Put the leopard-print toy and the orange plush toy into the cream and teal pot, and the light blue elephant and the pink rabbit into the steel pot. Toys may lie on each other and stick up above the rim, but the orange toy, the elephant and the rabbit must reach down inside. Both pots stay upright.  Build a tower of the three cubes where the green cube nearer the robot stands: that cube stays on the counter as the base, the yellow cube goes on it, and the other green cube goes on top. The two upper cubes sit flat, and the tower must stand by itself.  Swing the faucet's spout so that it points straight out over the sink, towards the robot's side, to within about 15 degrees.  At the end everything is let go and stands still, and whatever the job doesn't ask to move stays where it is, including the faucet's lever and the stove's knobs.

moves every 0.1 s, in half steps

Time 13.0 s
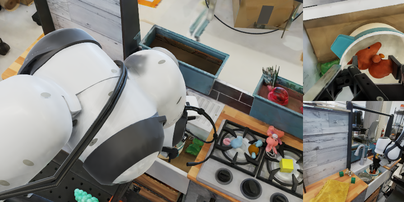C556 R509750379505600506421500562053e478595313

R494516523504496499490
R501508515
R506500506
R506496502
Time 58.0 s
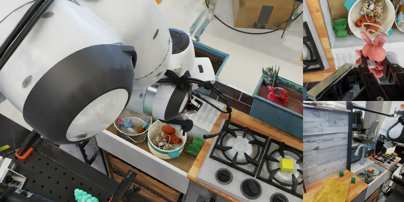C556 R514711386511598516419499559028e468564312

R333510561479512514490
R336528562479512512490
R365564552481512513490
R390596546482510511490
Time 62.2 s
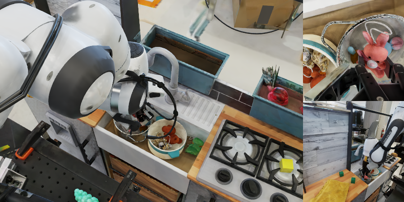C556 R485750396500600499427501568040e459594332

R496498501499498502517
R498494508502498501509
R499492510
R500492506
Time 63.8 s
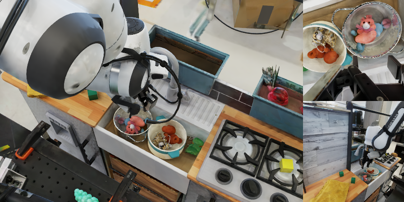C556 R488729399504600504430500572053e458576329

R588362413496548492513
R615402401496550492510
R629436397498552493500
R637462402498552493500
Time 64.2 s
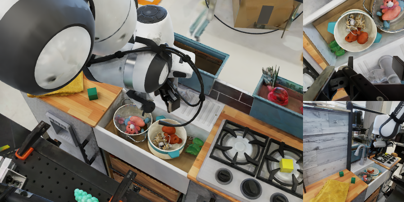C556 R509710386512599503450504587066e458561320

R639478409500552494500
R640484420501550492500
R643484429503550491500
R649484437503550491500
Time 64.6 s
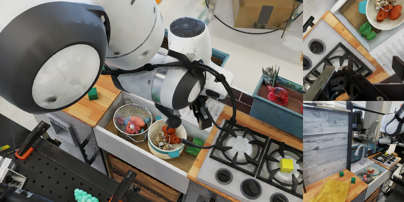C556 R532706372517598500471505596066e463561315

R654488441503550491500
R658494442503550491500
R660500443503550491500
R662508444503550491500
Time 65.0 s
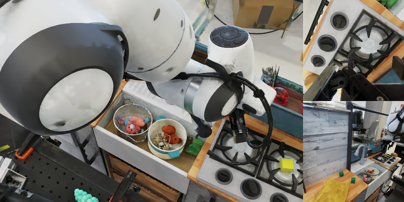C556 R553701361523597498491504600066e467562311

R664512444503550491500
R652526453502546492500
R643536461502542492500
R609552481504534495500
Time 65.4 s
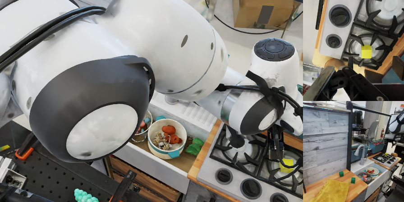C556 R578701348527596493515503599066e475572309

R580562495504528495500
R545556511503520497500
R523542518500514500500
R511526523500508500500
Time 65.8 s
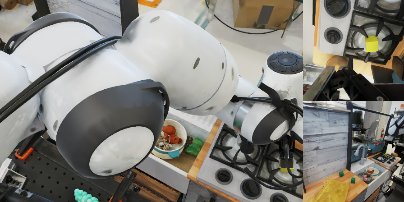C556 R585706346529595492523501597066e478580308

R508514521499506502500
R505510518499506502500
R501512515499506502500
R499512515
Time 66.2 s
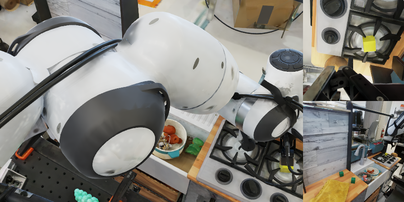C556 R585707348528596492525501597066e478582309

R501512509
R501508504
hold
R501498496
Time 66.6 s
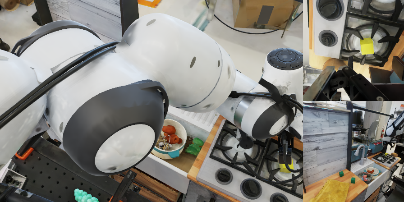C556 R585709349528595491525502597066e478584311

R501496496
R499496497
R498496499
R496498499
R496498499
R496498499
R496498499
R496498499
R496498499
R496498499
R496498499
R496498499
R496498499
R496498499
R500504494508488502500
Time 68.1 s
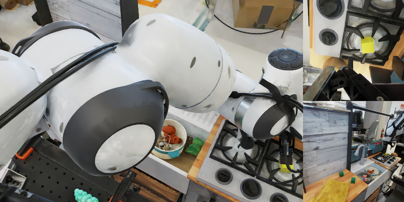C556 R586708349528595491525502597066e479584310

R505510491515476505500
R510516489522466505500
R515518486524464504500
R518528489516474501500
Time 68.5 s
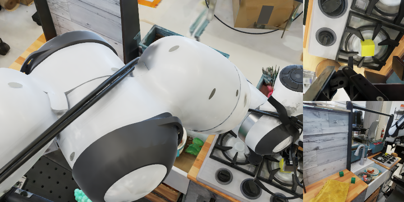C556 R587711347525597502512495599066e483585303

R518538495511484499500
R518552508506490496500
R521562520504494495500
R527564521504496493500
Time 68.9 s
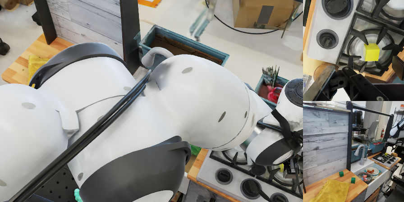C556 R586715345522597505508493599066e485587300

R534560518504496493500
R535552514504496493500
R535544514504496493500
R534540511504498493500
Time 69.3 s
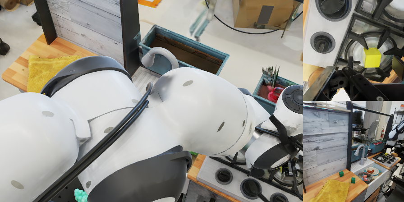C556 R587721346523597506508493599066e486593300

R530536510504498493500
R528534509502498494500
R527534509502498494500
R527530509502498494500
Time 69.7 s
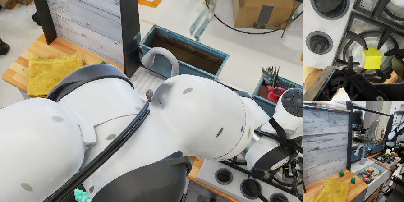C556 R589724347524597506508492599066e486597300

R523526506
R520522504
R518518504
R518516504
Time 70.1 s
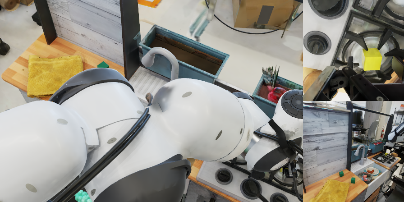C556 R589725347524597506508492599066e486600300

R516514503501498496460
R516512503501498496460
R514508502501498496460
R512502502501498498460
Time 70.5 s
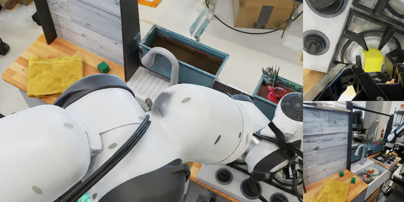C556 R590727348525597507507491599043e486602300

R508498501501500498460
R504496501501500498467
R498498499500500500471
R496498499500500500471
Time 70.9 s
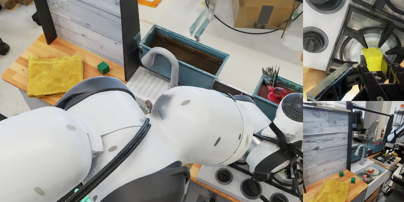C556 R592727348526596507506491599030e486603300

R496498499500500500471
hold
hold
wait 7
R498496499
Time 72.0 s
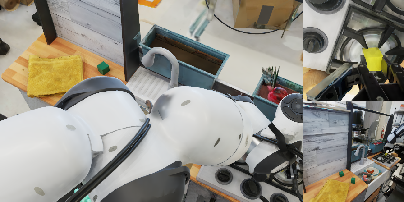C556 R592727348526596508506491599030e486603300

R498496499
R498496499
R498496499
hold
hold
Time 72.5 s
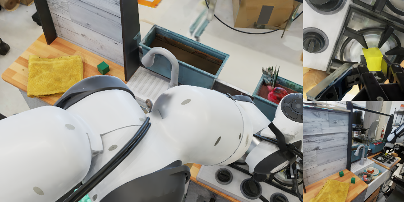C556 R592727348526596507506491599030e486603300

hold
hold
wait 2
R489478496
R479452493
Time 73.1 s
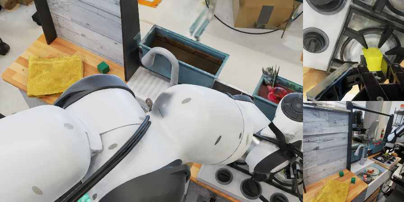C556 R591727348526596507506491599030e486602300

R444422505497496501490
R413398516497494501490
R369408535495492503490
R339422548495492503490
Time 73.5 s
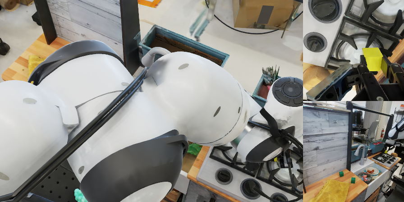C556 R582715352525596509503490599030e483585303

R319450556493492502490
R314472559494492500490
R319484558492492498490
R325490558494492498490
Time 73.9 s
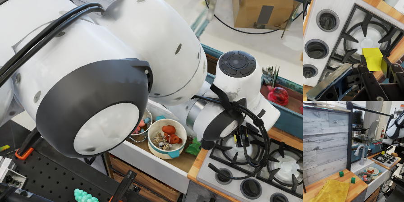C556 R558711362523597508499492600029e473571310

R332490563495492496490
R339488567495492496490
R344486571495492496490
R345486573497492497490
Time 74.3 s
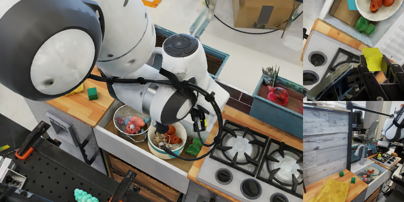C556 R531711372522597506495495600029e460564320

R349488577497490497490
R350490579497490495490
R352490580497490495490
R350492583497490495490
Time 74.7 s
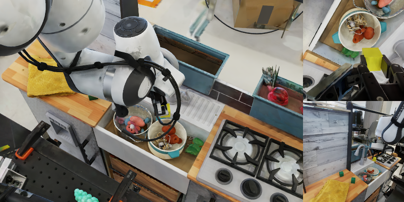C556 R503711385522597505490497599029e444560328

R350492585499490496490
R352492586499490496490
R352494586497490497490
R352494586497492497490
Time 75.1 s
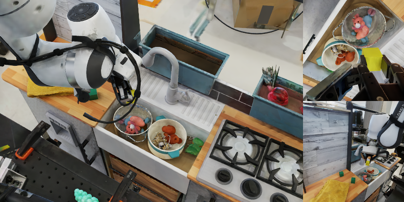C556 R478710397522597506484497599029e429558333

R354496587495492496490
R355498589495492496490
R375504585495494496490
R393512583497494497490
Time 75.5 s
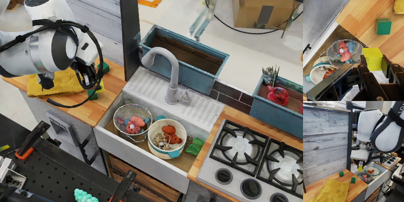C556 R454710406521598505479499598029e416558335

R437532564
R473556550
R498570537
R506578533
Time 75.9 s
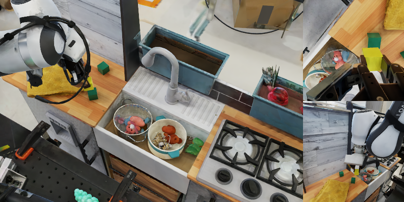C556 R448713408522598504478501598029e412561337

R505570535
R504562539
R501546542
R501534542
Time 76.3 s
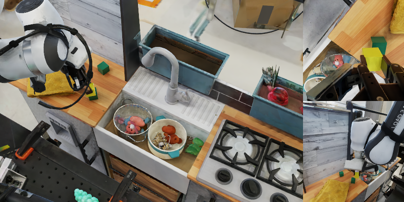C556 R449719408523597503478502598029e412566340

R499524542
R500520540
R498520537
R499518535
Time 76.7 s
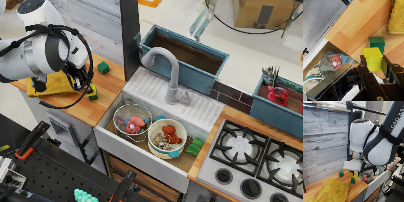C556 R449721410523597503479502598029e412568341

R499514529
R499506523
R500500513
R498496506
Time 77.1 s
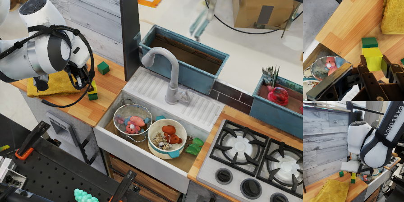C556 R449723413523597505479500598029e412571342

R498494499
R499494496
R500494494
R500494494
R500494494
R500494494
R500494494
R500494494
R500494494
R498494493
R499494496
